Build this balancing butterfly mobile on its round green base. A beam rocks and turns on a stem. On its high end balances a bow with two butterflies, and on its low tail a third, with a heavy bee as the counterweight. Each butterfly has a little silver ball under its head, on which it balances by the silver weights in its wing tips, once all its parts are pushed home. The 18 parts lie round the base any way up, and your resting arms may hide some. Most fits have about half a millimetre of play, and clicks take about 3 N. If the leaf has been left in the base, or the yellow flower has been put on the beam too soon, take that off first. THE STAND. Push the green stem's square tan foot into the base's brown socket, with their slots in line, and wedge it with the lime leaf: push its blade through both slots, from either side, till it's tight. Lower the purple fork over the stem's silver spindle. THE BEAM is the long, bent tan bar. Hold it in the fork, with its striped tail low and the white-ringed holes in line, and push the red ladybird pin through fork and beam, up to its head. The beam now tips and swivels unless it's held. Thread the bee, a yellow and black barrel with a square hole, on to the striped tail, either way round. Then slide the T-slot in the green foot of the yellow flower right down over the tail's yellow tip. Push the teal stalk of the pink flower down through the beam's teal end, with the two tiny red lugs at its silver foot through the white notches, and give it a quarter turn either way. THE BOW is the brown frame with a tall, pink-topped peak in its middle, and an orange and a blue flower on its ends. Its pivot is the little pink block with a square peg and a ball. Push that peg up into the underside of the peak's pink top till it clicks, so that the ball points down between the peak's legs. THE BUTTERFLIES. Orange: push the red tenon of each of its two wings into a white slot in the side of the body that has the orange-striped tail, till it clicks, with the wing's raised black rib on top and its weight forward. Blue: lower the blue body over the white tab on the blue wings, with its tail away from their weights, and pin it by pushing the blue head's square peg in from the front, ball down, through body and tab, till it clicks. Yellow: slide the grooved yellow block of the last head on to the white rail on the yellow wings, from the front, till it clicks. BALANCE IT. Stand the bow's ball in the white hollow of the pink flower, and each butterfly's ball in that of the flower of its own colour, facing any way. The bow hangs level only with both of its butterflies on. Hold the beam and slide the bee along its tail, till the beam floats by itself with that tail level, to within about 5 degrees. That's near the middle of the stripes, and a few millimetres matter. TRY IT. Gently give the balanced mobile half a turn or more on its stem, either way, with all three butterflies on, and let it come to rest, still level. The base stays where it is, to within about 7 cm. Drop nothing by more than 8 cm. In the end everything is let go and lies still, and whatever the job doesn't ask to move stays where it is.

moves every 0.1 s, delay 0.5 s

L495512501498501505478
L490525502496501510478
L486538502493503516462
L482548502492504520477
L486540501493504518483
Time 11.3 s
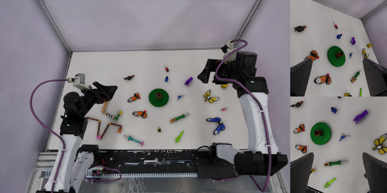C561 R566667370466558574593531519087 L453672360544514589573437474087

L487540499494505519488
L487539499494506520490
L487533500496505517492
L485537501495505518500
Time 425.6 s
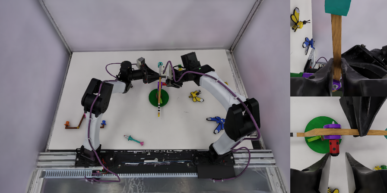C561 R522698381429566524507473596027 L516700394598504519501401516012

R503505501
R503505502
R502504502
R502503503
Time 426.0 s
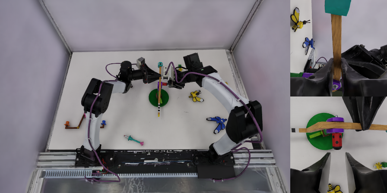C561 R525697379429566524507473596027 L516700394598504519501401516012

R501502502
R500502502
R500502501
hold
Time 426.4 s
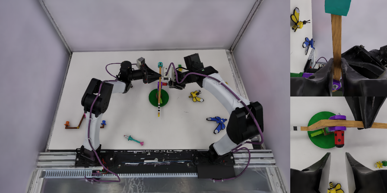C561 R525697378430567525507473596027 L516700394598504519501401516012

hold
hold
hold
hold
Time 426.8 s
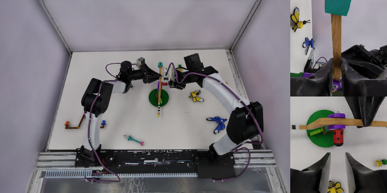C561 R526698379431568525508472596027 L516700394598504519501401516012

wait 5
R504499500 L499502500495498500490
R510496499 L498505500490495500490
R510488499 L497507499485493500490
R506483497 L495509498483492500490
R500478496 L495506498486493501490
R497473498502498502500 L496505498487493500490
R497473499502498502500 L497505498487493500490
R497475498502498502500 L497505498487493500490
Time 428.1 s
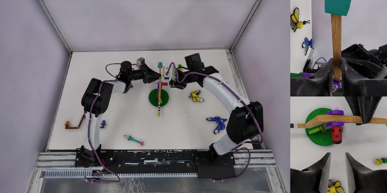C561 R529698379432569526509474596027 L516701394597506522500403524012

R497478497502498502500 L497504498490494500490
R497479497502498502500 L497504498490494500490
R497479497502498502500 L497504497489494500490
R497476498502498502500 L497504497488493500490
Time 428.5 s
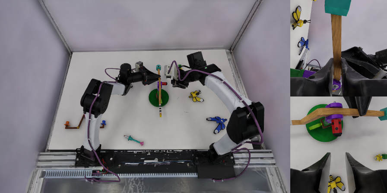C561 R530695379433570525509474596027 L515703394596509526499407535012

R497476499503498502500 L497504497490494500490
R497480499503498502500 L498502497493496500490
R497485498502498502500 L499502497495497500490
R497486498502498502500 L499501497497498500490
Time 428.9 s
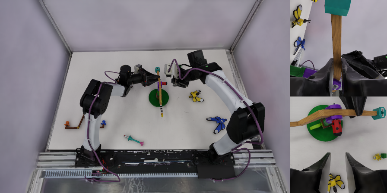C561 R530694379433570525509475596027 L514704394595510529497410543012

R497486499502498502500 L499501497498498501490
R497486499503498502500 L499501497
R497486500503498502500 L500500498
R497490499502498502500 L500501498
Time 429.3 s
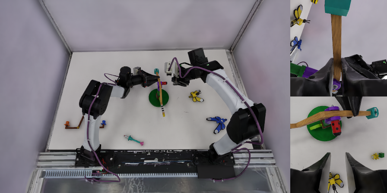C561 R530691379433570525509474596027 L514705394594512532495413548012

R497492498 L501501498
R498495498 L501501498
R499497498 L501500498
R500497499 L501500498
